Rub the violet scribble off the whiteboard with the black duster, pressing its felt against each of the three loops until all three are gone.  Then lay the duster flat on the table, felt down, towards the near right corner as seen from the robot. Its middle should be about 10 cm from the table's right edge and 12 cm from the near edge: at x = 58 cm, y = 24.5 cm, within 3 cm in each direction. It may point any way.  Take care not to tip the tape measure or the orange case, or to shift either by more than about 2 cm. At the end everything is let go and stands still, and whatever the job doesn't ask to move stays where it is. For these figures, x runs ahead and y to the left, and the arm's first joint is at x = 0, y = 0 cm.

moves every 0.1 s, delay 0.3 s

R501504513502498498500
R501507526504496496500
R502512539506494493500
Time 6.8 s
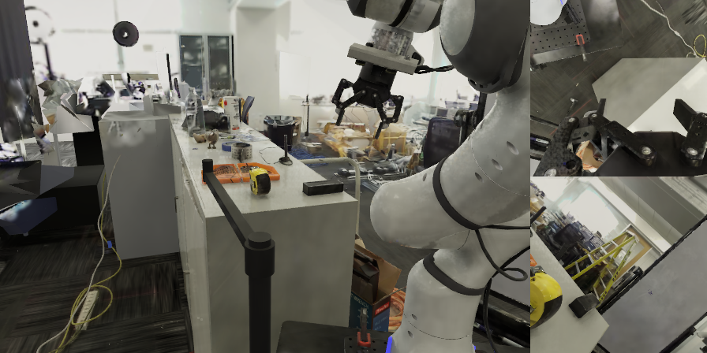C517 R551544467472596500411475538087e569490348

R502515547507492491500
R502515548507491491500
R502513550507491491500
R503511551507490491500
R503509550507491491500
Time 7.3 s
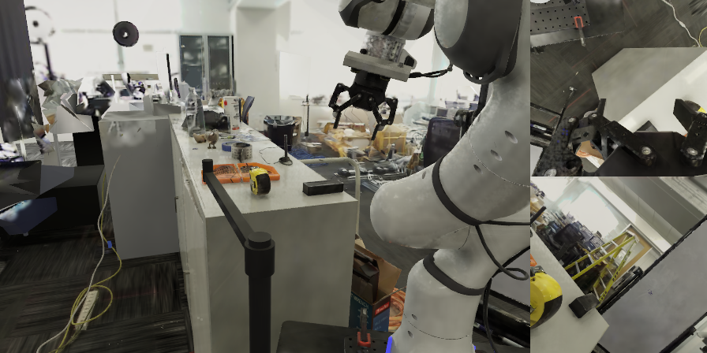C517 R551548478478597506408477533087e569487354

R503509551507491491500
R502510552507490491500
R502510551507490491500
R502511552507491491500
R503510552507491491500
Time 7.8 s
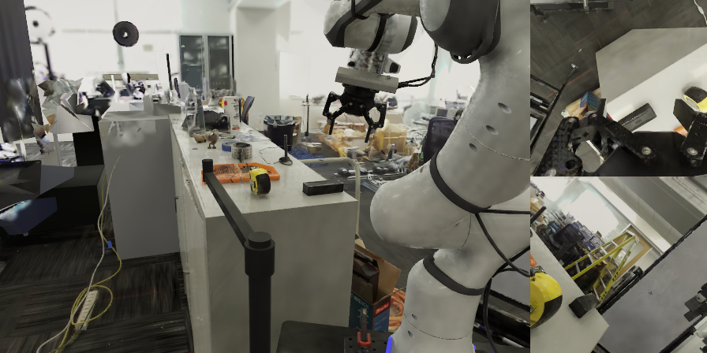C517 R552553495487598514404484522087e569483365

R503509550507491491500
R503506539505493493500
R503505534504494494500
R504503530504494495500
R504502528504495495500
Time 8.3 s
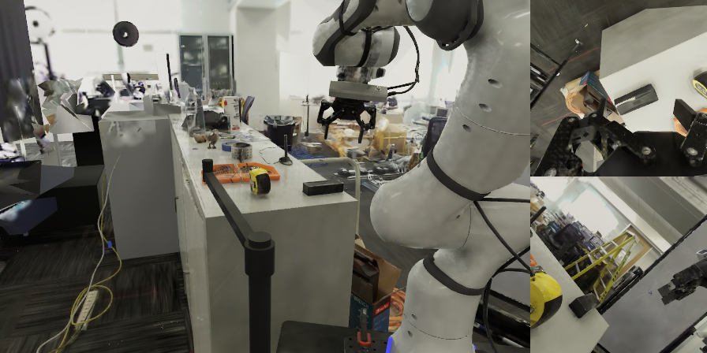C517 R552558511495597522401492513087e568480377

R504501525504495495500
R503501522503496495500
R503500520503496496500
R503500518502496497500
R503500517502497497500
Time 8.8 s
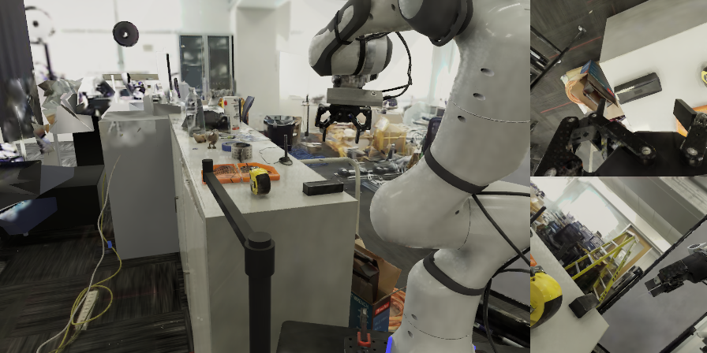C517 R552560518498597526400496509087e568479383

R503500517502497497500
R503500516502497497500
R503499513502497497500
R503498510501497498500
R503497508501498498500
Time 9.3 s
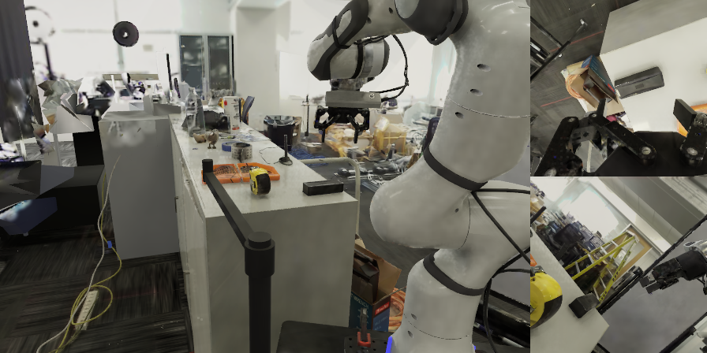C517 R552561522500596528400498506087e568478386

R503497507
R502497507
R502497507
R502498506
R501499504
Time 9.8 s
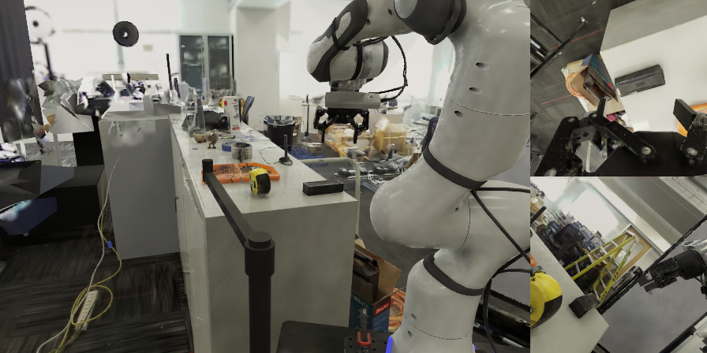C517 R553561523500596529400499506087e568478388

R501500503
hold
hold
hold
hold
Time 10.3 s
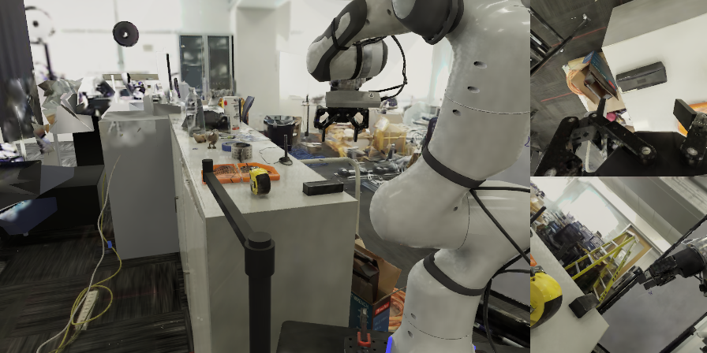C517 R553561525501596529400500504087e568478389

hold
R499503500498504501500
R498506502497508503500
R497512505494515505500
R495516507491521507500
R494519508489525508500
R493520509487526508500
R492519509487527509500
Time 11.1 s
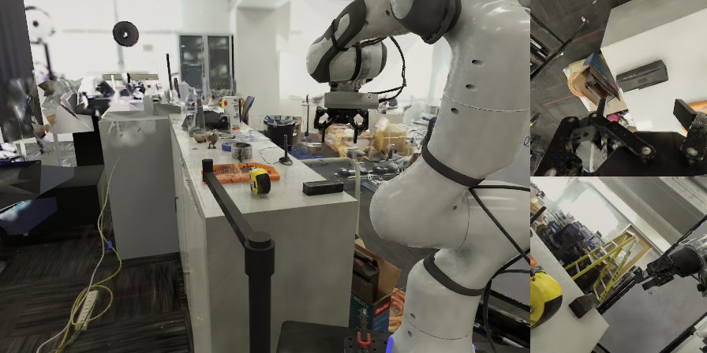C517 R553563526501596528401498511087e568478391

R492519509487527509500
R491518508487527509500
R490518507487527509500
R489517507487527510500
R489517506487527510500
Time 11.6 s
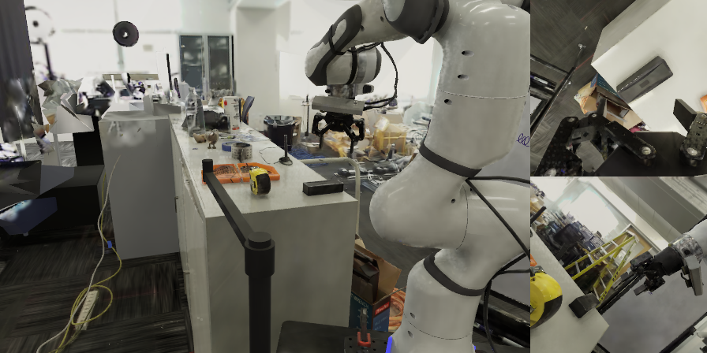C517 R552570530499599517409492540087e570479403

R489517506486527510500
R489517506486527510500
R488517507486527510500
R488517507486528510500
R489515506487526509500
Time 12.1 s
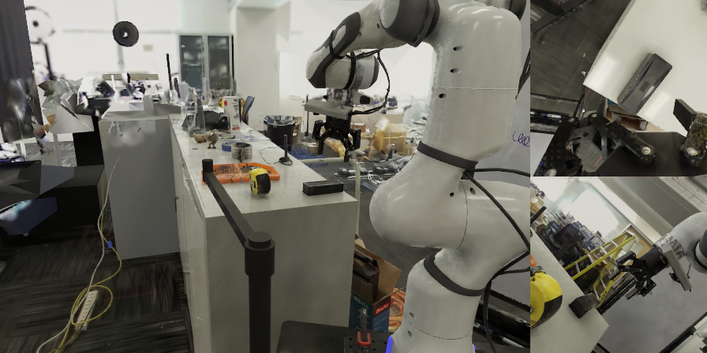C517 R550578534491600505428490569087e572482415

R490513505488523508500
R491510503489520507500
R492505500491515505500
R492503498492513505500
R492503498492513505500
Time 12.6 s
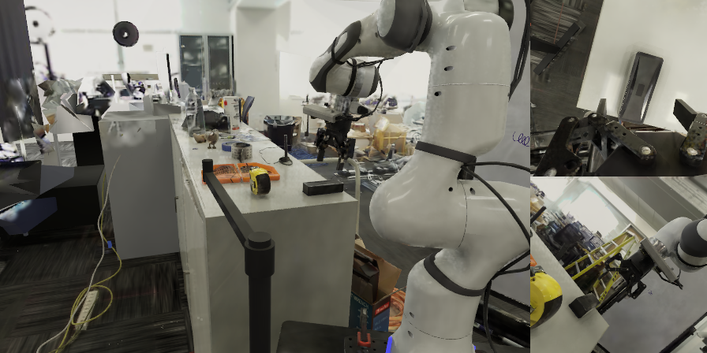C517 R549585538482598498450493587087e574485424

R492504498491514505500
R492505498491514505500
R492504498492512505500
R493502497493509504500
R494499495494506503500
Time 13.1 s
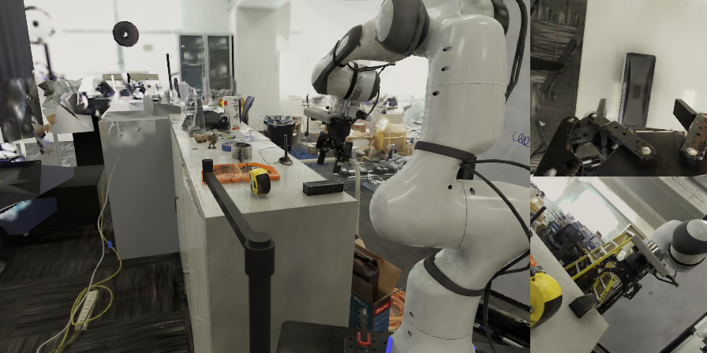C517 R548587540477597495463496593087e575487428

R494497494495505502500
R494496493496504502500
R494496493496504502500
R495497494496503501500
R497498496498502500500
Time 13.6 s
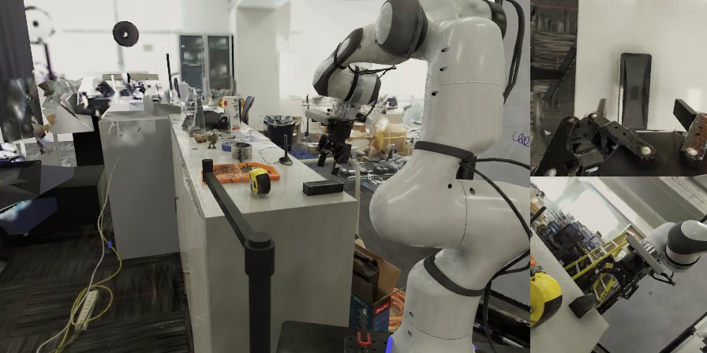C517 R547588541475597494467497594087e575488430

R497499498
R498500499
hold
hold
hold
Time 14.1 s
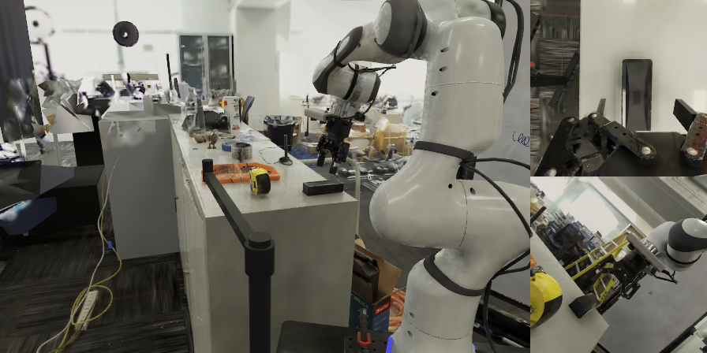C517 R546588539474596492470500595087e575488430

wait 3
R499510499
R499519499
R498525500
R498528503
R498526505
R499521506
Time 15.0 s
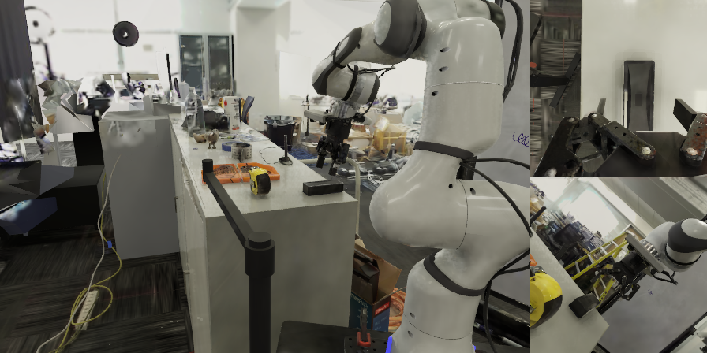C517 R546590538474596490470502595087e575489431

R499517506
R500515505
R500515505
R500515505
R500516505
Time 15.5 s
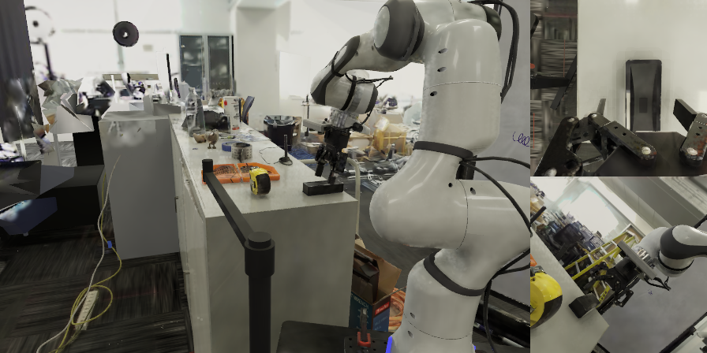C517 R545596538474596490471502596087e575490433

R501514505
R501511505
R501509505502498500500
R500507505503498500500
R500506505503498500500
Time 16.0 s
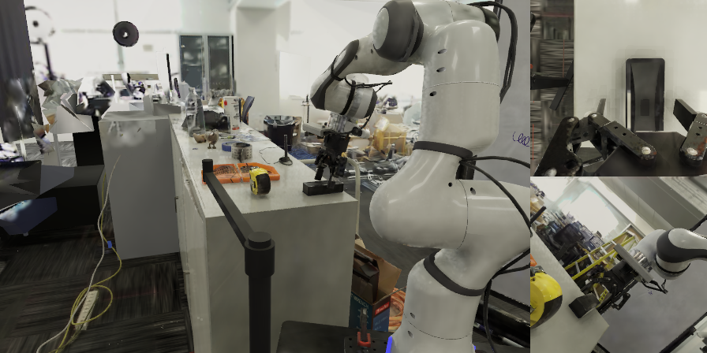C517 R545599538474596490471502596087e575490434

R500505504502498500500
R501504502
R501502501
hold
hold
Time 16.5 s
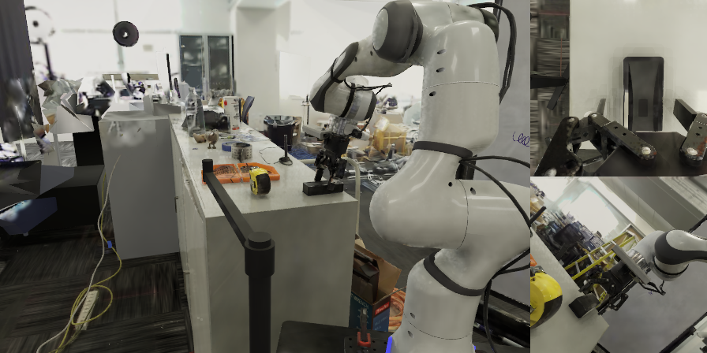C517 R545601539474596491470501595087e575491434

hold
hold
R501500500500500500460
R501500500500500500460
R501500500500500500460
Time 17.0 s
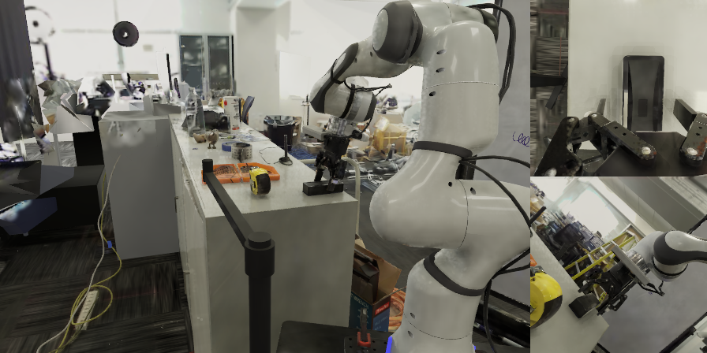C517 R545601539474596491469500595087e575491435

R500499500500500500460
R500499500500500500460
R500499500500500500460
R500500500500500500460
R500500500500500500460
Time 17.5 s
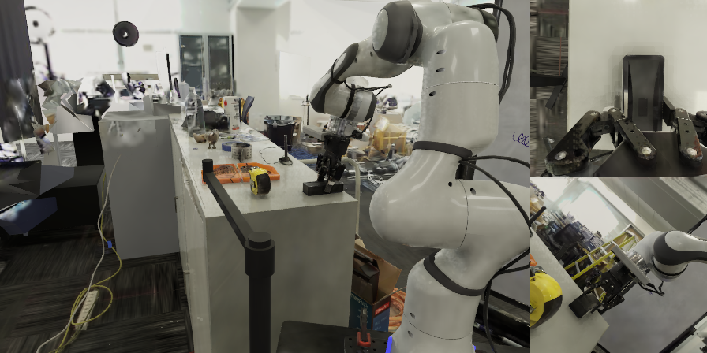C517 R545601539474596491469500595049e575491435

R500500500500500500460
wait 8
R505485499500499499490
R510471499499497497490
R521453498498494493490
R531438495496492490490
R540444494494489486490
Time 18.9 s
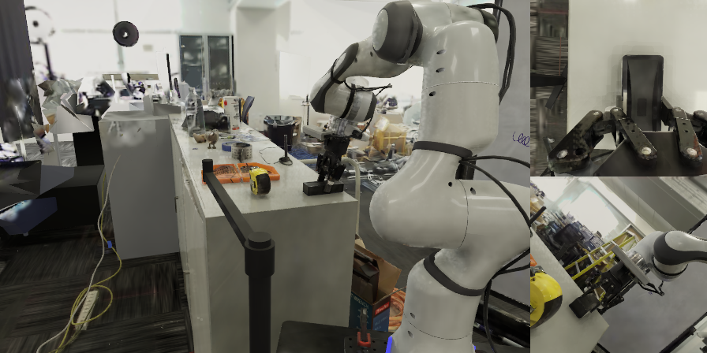C517 R546600540474596492469500595049e575491434

R546457493493487484490
R536475494494489487490
R536489495493488486490
R539496495492486484490
R530498498493489487490
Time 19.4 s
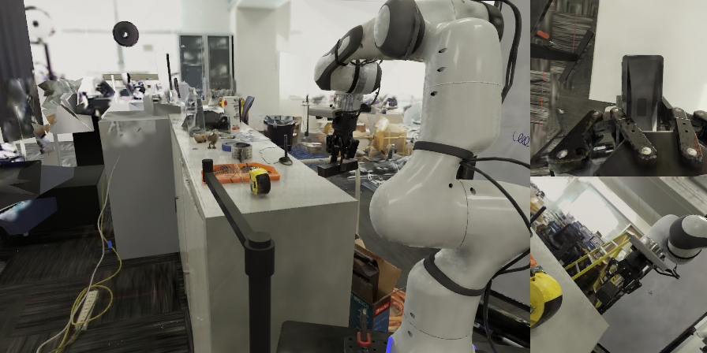C517 R558584539490599486459508591049e575489432

R532498500493488486490
R538497500492487484490
R530497500493489488490
R533496500493489487490
R538495499493487484490
